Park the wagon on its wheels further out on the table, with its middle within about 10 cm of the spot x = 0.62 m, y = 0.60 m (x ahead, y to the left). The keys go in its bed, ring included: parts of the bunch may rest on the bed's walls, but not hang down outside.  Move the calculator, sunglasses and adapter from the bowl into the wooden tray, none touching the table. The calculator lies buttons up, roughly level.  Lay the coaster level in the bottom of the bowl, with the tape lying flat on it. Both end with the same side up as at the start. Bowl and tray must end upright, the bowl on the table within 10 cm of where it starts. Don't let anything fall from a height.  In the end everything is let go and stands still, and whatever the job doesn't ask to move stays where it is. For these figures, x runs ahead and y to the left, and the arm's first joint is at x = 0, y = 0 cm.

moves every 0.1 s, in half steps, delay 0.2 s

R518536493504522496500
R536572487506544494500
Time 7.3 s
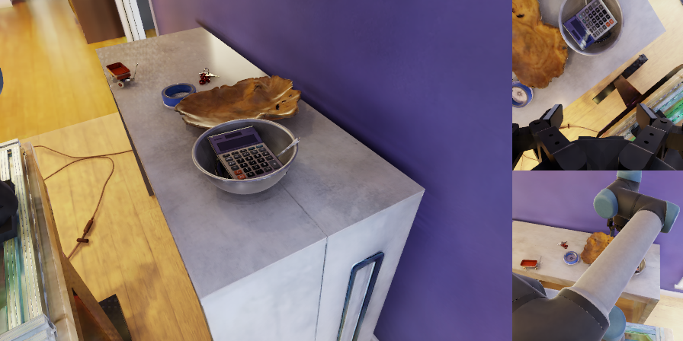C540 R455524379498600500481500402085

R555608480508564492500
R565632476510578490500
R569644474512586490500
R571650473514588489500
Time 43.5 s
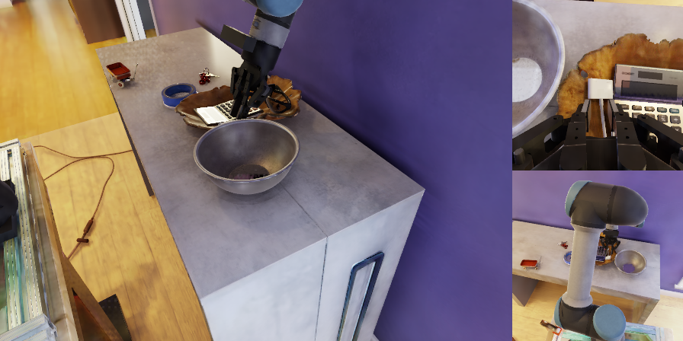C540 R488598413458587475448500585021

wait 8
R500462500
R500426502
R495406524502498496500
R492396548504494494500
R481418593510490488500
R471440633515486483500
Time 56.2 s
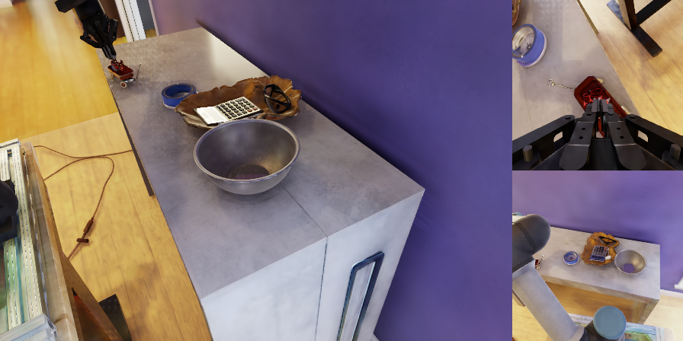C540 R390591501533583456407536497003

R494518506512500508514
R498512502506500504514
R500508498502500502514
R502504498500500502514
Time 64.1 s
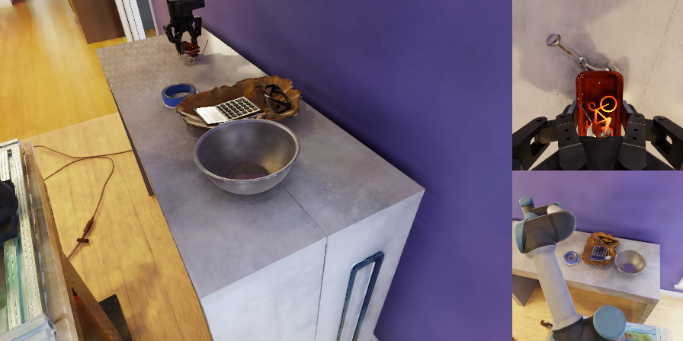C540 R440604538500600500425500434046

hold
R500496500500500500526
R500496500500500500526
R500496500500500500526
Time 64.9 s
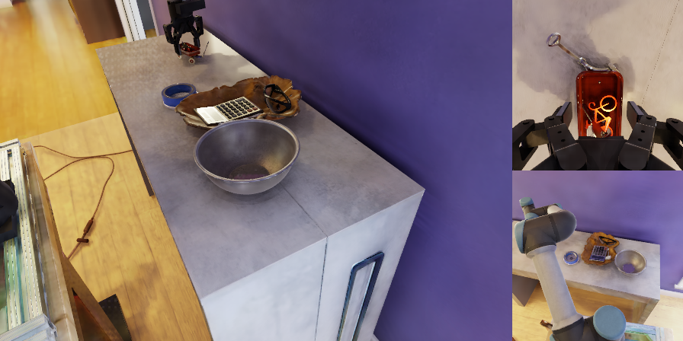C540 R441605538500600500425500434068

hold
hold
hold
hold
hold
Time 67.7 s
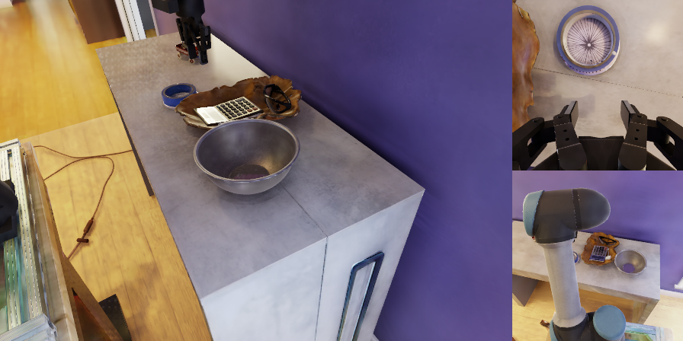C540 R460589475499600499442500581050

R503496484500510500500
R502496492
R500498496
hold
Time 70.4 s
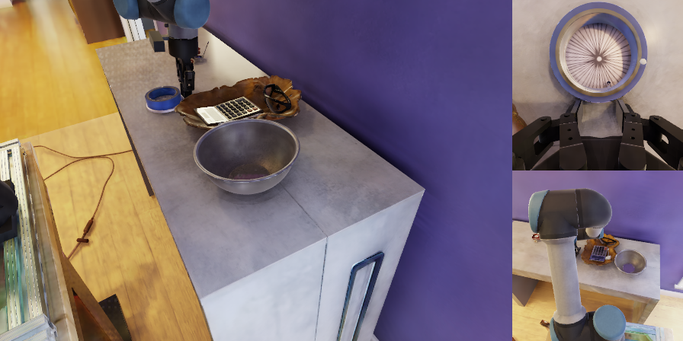C540 R448609463487599495465500594040

R427500479500508502500
R429500479500508500500
R429500479500508500500
R429500479500508500500
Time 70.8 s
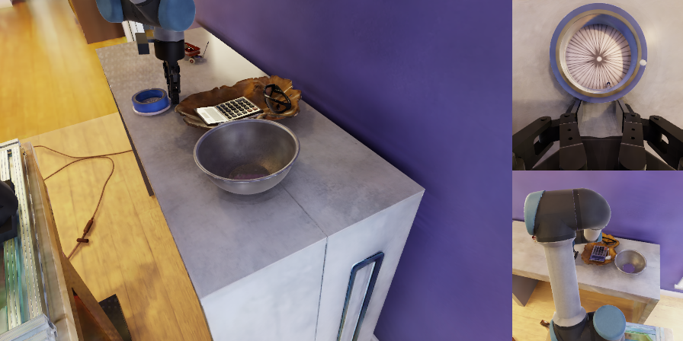C540 R440609460487599495468500595040

R433500480500508500500
R437500482500508500500
R445500484500506500500
R448500486500506500500
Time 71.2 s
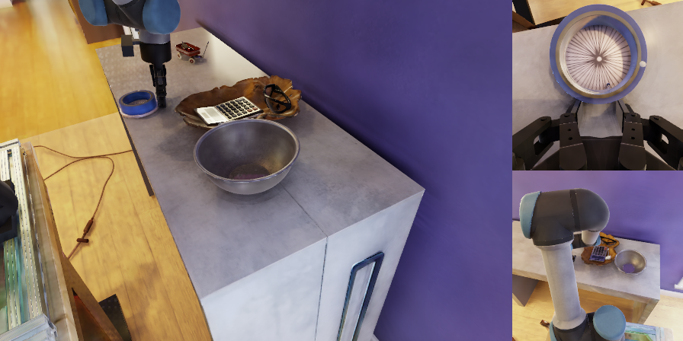C540 R432609457487599496471500596040

R462500491
R474500493
R484500497
R492500500
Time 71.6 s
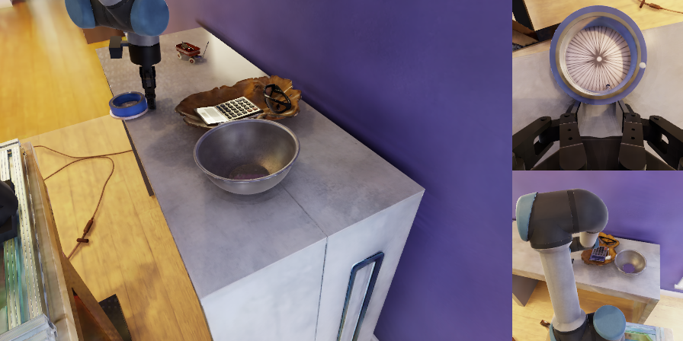C540 R426609456487599496473500596040

R494502500
R496502500
hold
hold
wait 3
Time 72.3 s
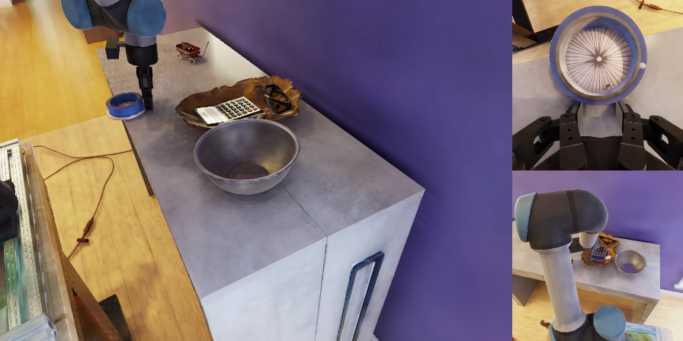C540 R425609455487599496474500597040

R504466502
R508434502
R506408502498496496500
R504392502494492492500
R486404497485478477509
R466418493475466463509
R446438490464452449513
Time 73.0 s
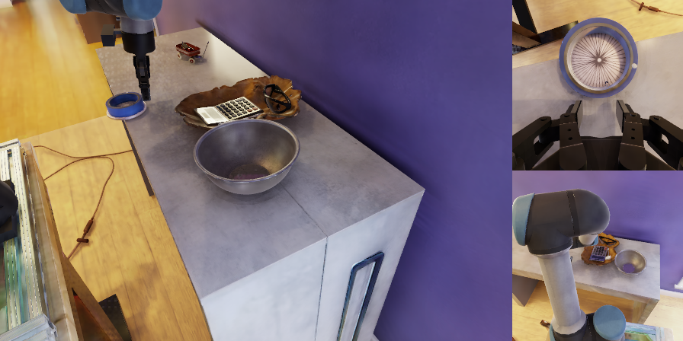C540 R424601455488599495473502596040

R432450488456442438513
R422460487452436432510
R416464487451432428509
R412474491449430426510
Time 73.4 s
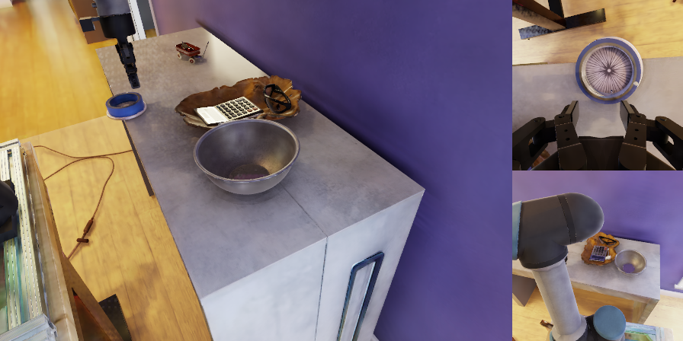C540 R419593454508598481458521588050

R410482493447430426509
R408494499447428424505
R406506505447428424500
R404520511447428424500
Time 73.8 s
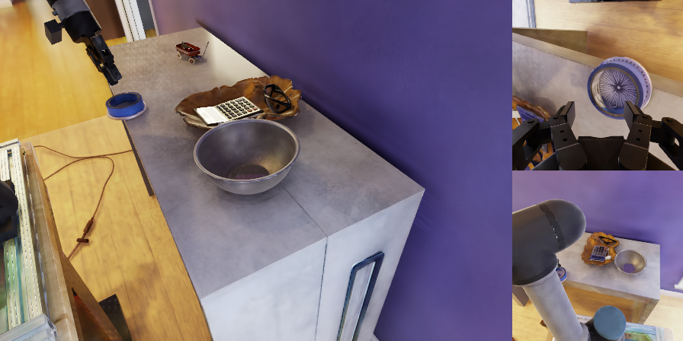C540 R409590452539587469447549570058

R401530516447428426500
R419546517451432430500
R439558516454436434500
R478574511460444443500
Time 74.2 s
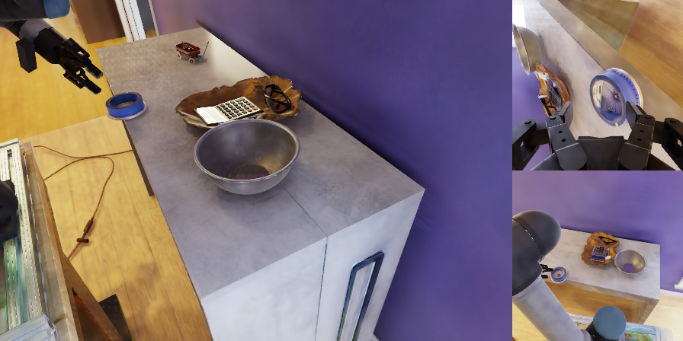C540 R398591452572562469451578540062

R510586506466452451500
R520570505475466465500
R520550503483478477500
R512530500490488488500
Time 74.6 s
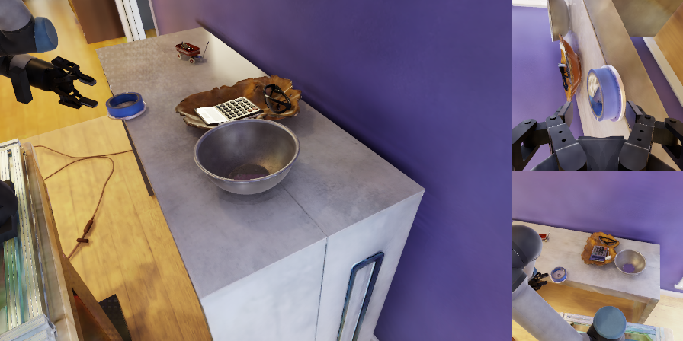C540 R392599453592535481467594513062

R508516500494494494500
R504510500
R502506500
hold
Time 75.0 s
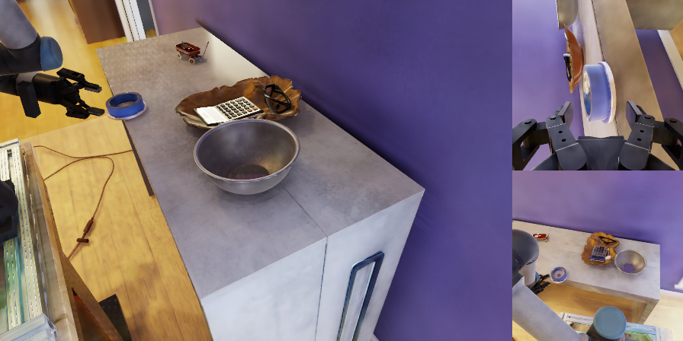C540 R394604453596525487475597504062

hold
hold
hold
hold
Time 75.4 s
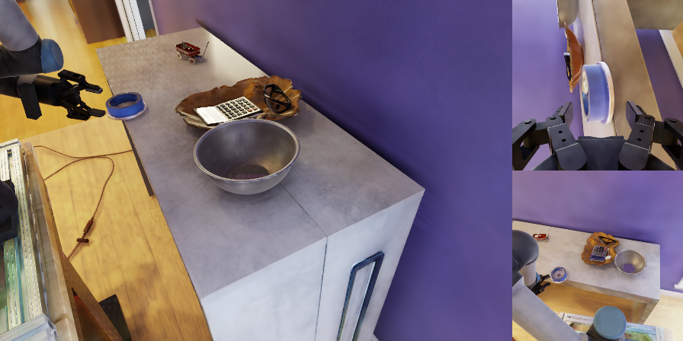C540 R395605453596524488476597503062

hold
R512500500
R524504499
R534506497
R542506496
R544508494
R544508494
R534506493
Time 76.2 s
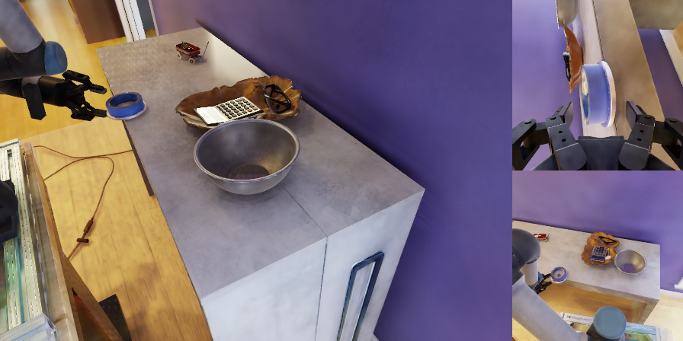C540 R398606453596524488476597503062

R522504495
R510492496
R502482498
R498472498
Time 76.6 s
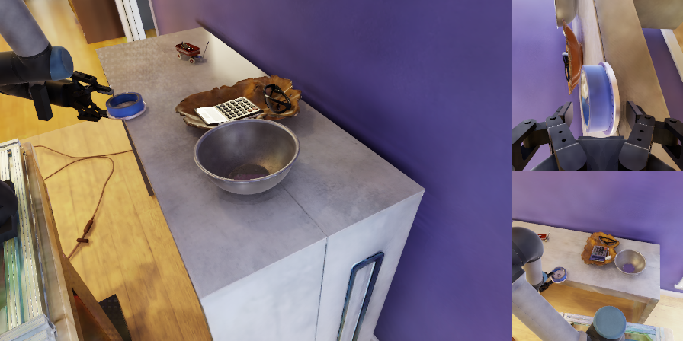C540 R402606453596525488476597503062

R496464500
R494468500502500500460
R492476502502500500460
R494484500502500500460
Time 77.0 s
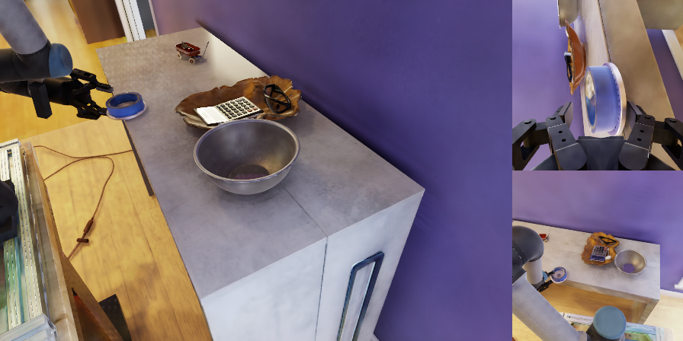C540 R402604452596524487476597503062

R494490500
R496482500502500500460
R496474502502500500465
R498448502502500500469
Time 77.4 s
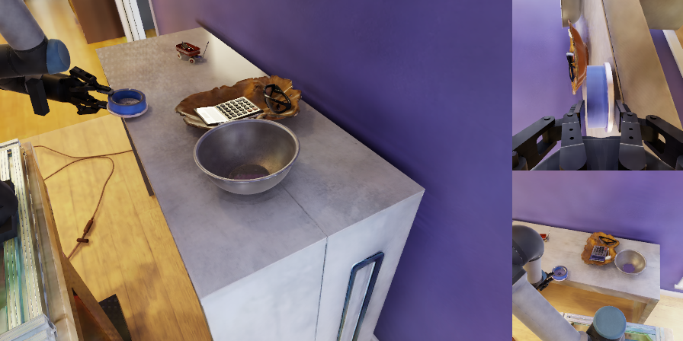C540 R402602452596524488476597503033

R498424502500500500470
R498394500500500500470
R498374500
R500396498
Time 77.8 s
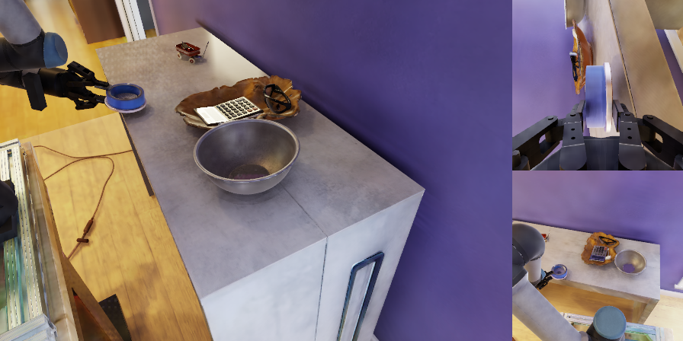C540 R401597453596524488476597503030

R500424498
R500454498
R500476498
R500486498
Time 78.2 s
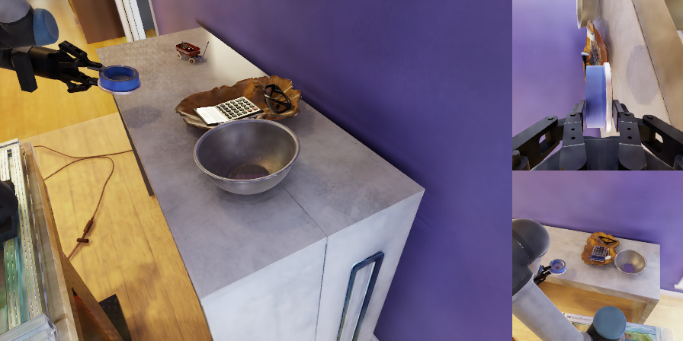C540 R401585453596524487476597502030

R500492500
R500494500
hold
hold
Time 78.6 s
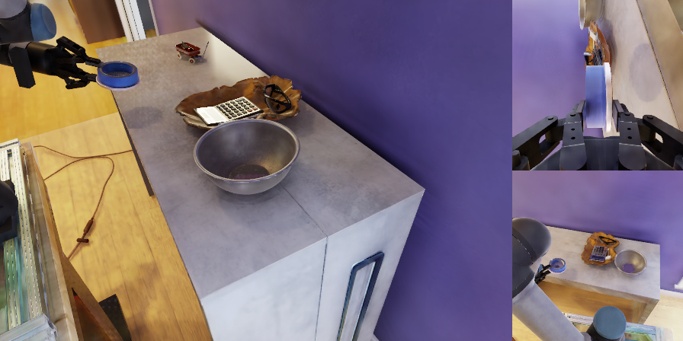C540 R401583453596524487476597503030

hold
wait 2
R536492487502498510490
R575480475503498520490
R609468462505496530490
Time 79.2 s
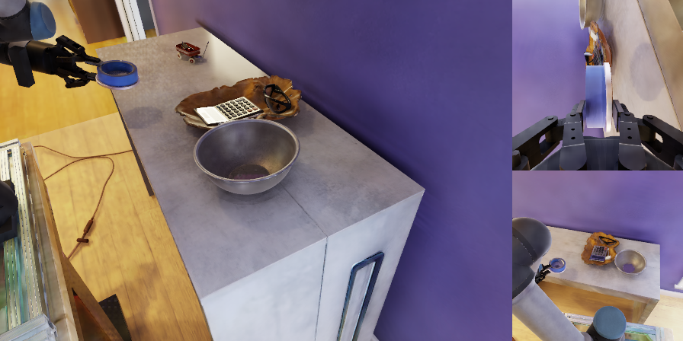C540 R401583453596524488476597503030

R634460455505496538490
R646454449505494540490
R652450447504494542490
R654450446507494540490
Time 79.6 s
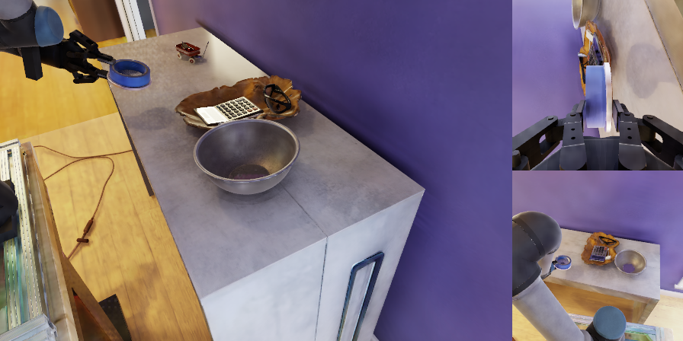C540 R410581450594533488467594504030

R654450446507494540490
R652456435507494536490
R649460427505492534490
R643468409505492528490
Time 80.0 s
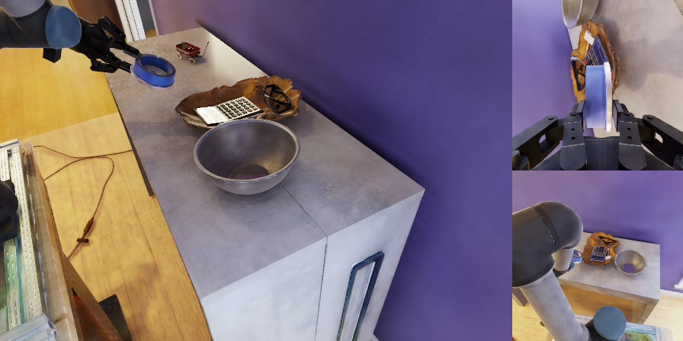C540 R431575442585552491449586505030

R638474395503492524490
R633482377503492516490
R627486363502492512490
R623492352502492508490
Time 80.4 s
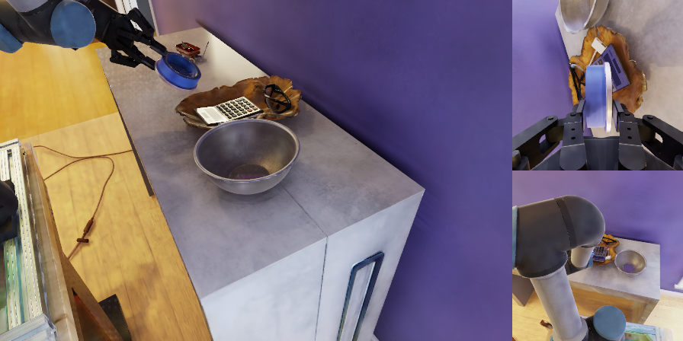C540 R449571432578563494437578504030

R620494344502492506490
R618496340502494504490
R618498336502494502490
R618498336500494502490
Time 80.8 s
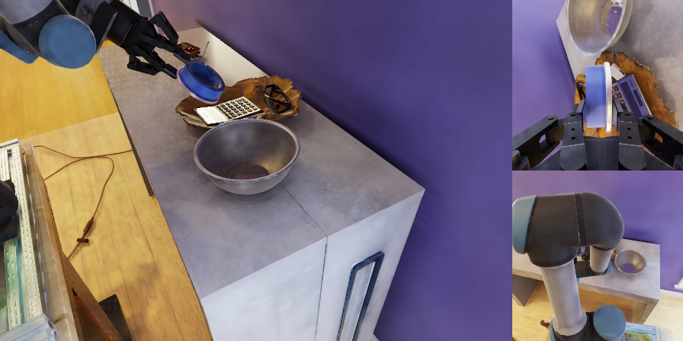C540 R464570415575567497434575503030

R618498334500492502490
R618498334500492502490
R618498334500492502490
R589496373
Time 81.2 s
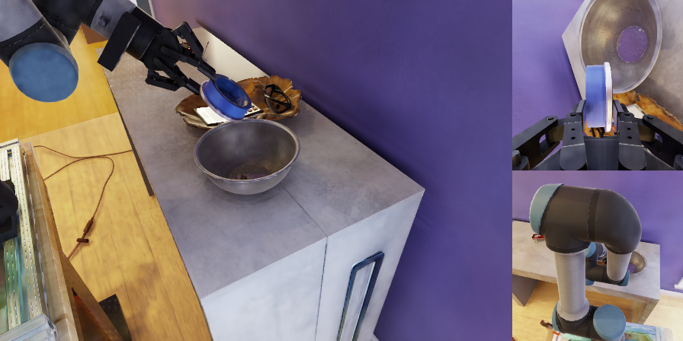C540 R478570395573568499432573501030

R559496414
R534496451
R517498475
R508498488
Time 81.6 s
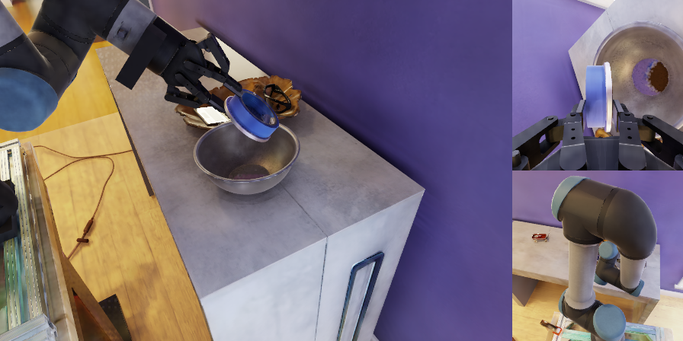C540 R489570380573569501431573499030

R504498494
hold
hold
hold
